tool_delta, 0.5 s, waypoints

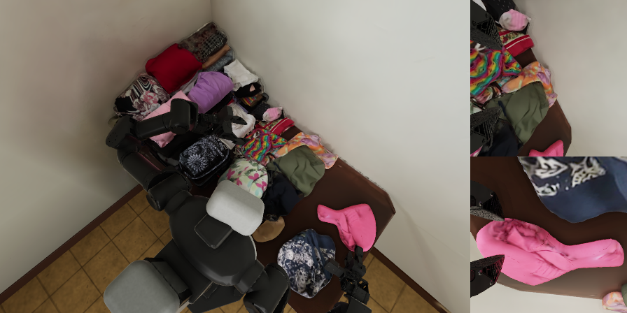R 576 1202 45, 41 65 64, 34 -76 55, 49. L 65 938 549, 82 54 16, 16 5 -99, 81. Camera 1250, 0 91 41, 100 0 0

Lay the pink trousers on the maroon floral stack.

R501495514500500500501 L500500500500500500499
